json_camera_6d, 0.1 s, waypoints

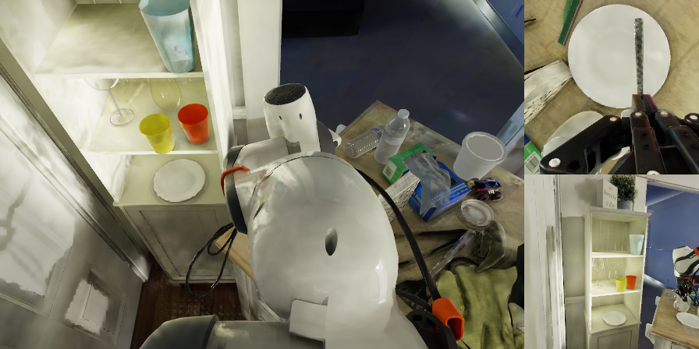R 119 74 804, 25 61 75, -96 5 27, 7. Camera 922, 0 -59 -81
{"arm": {"position": [0.119, 0.074, 0.804], "rotation": [-0.127, 0.791, -0.599, -0.960, 0.053, 0.274], "gripper": 0.007}}

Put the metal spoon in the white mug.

{"arm": {"position": [0.158, 0.031, 0.795], "rotation": [-0.466, 0.782, -0.413, -0.847, -0.260, 0.464], "gripper": 0.000}}
